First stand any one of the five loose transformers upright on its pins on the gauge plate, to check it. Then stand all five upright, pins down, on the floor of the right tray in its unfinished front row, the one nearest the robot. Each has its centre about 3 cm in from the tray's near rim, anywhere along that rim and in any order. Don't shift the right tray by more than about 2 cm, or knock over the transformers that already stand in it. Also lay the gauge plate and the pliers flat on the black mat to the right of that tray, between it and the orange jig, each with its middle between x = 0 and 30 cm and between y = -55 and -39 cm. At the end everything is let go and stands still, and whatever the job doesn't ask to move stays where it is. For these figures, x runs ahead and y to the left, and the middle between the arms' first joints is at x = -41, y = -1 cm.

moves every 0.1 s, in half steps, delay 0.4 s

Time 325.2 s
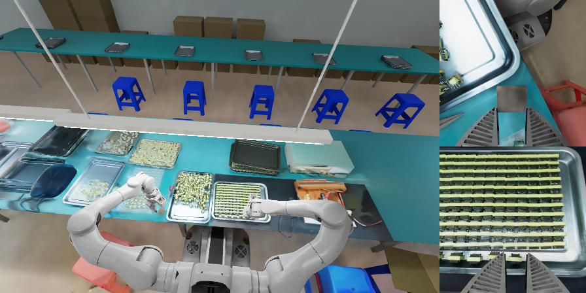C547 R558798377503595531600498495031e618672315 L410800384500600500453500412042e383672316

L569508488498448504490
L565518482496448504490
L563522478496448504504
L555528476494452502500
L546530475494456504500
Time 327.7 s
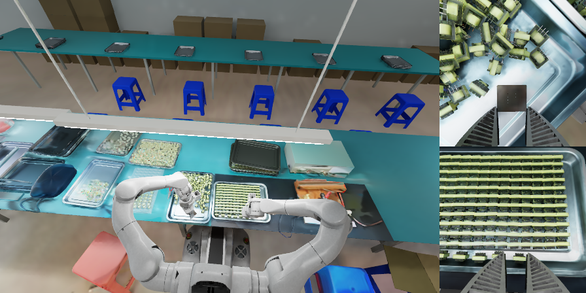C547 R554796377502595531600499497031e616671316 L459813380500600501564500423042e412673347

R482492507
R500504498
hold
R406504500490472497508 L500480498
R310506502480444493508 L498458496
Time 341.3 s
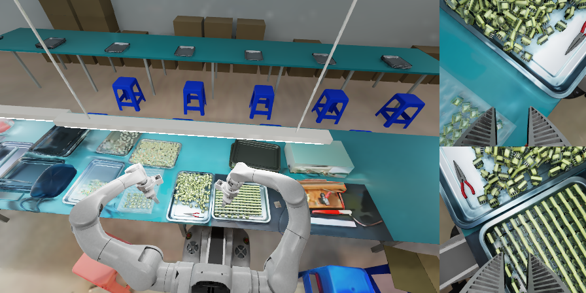C547 R516788389489599507551500586035e584676344 L406787394507600506559501419048e388663318

R366538477500468500500
R372550476500470500500
R380558478500470502500
R419560481498476502500
R455558487498484500500e462558494
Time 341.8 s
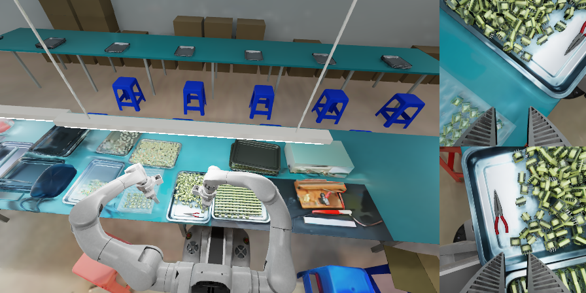C547 R483793386487599505525499597034e559682350 L406787394507600506559501419048e388663318

R484536493500492500500e484540499
R495518488
R502504498
hold
hold
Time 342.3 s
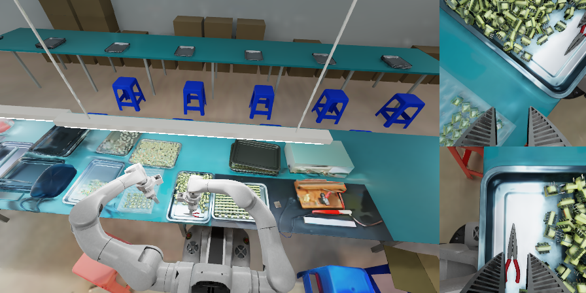C547 R462805383485599502505498600034e540693350 L406787394507600506559501419048e388663318

R500514498500504500500
R500524498500506500500
R502524494
R500520496
R502516496
R500514500
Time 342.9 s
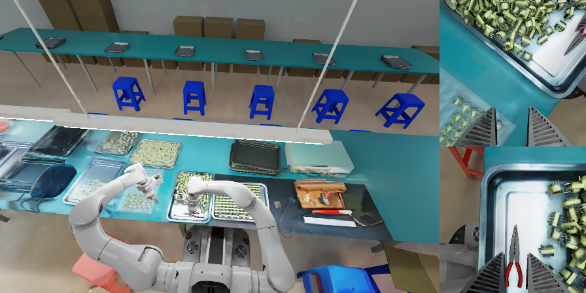C547 R462808383485599503506498600034e540696350 L406787394507600506559501419048e388663318

R500510500e498520500
R500508500e500518500
R504508500
R504506502
R504504504
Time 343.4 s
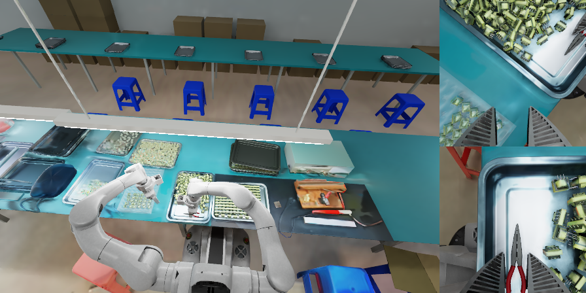C547 R462812382485599502507499600034e540699350 L406787394507600506559501419048e388663318

R504504504
R502504504500500498474
R502502504500500498474
R502502502500500500490
R504502502500500500492
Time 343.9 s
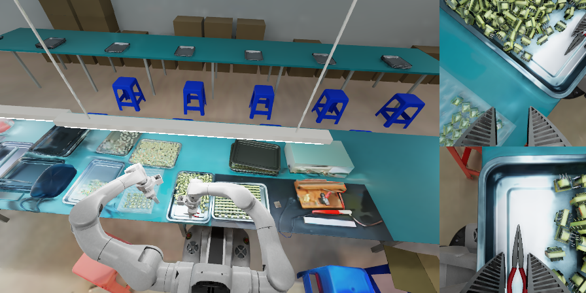C547 R462813381485599502507499600034e540701350 L406787394507600506559501419048e388663318

R504502502500500500492
R504502502500502498492
R502486502
R502470502
R500460500
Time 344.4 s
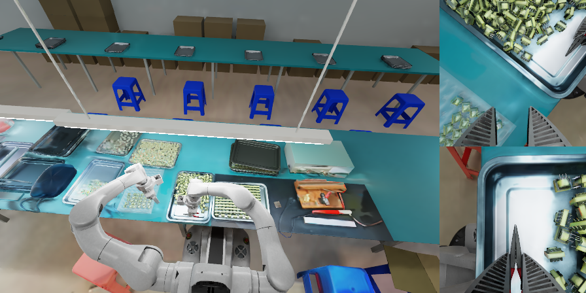C547 R462813382485599502507500600017e540701350 L406787394507600506559501419048e388663318

R498460498
R498474498
R496488498
R496494496
R496494496
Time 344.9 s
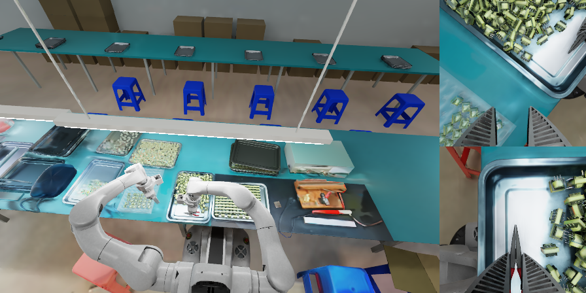C547 R463809382486599502508499600017e539699350 L406787394507600506559501419048e388663318

R496494496
R496494496
R498496498
hold
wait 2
R520474505500502502490
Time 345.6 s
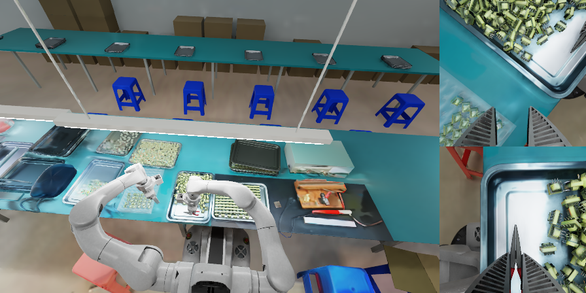C547 R462806382486599502508499600017e540696350 L406787394507600506559501419048e388663318

R543448509500506502490
R590442530502512500490
R623450540502514498490
R639462545502516498490
R643472545502516500490
R643480541502516500490
R641484543502514500490
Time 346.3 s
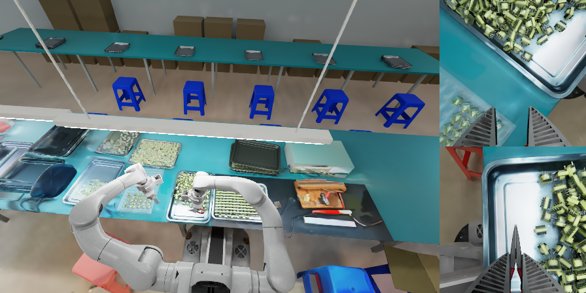C547 R473798384485599502513500599017e551690351 L406787394507600506559501419048e388663318

R641486543502514500490
R641488543502516502490
R639492543502516502490
R639494541502514500490
R639496541502514500490
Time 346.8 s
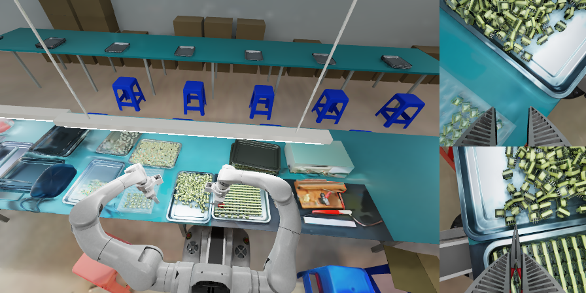C547 R508793392487599503525500597017e578683348 L406787394507600506559501419048e388663318

R637498541502514502490e571522457
R639500543502514502490e565530458
R641510535500516502490
R642516533500516500490
R641512537502516500490
